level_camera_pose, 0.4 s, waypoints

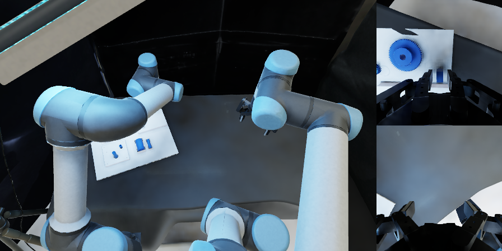R 226 668 434, -1 100 1, 80 1 -61, 85. L -177 940 756, -1 100 0, 93 1 37, 27. Camera 982, 0 84 55, 100 0 0
R557667359499600501580501439085 L456735439499600500593501537027

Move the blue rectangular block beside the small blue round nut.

hold
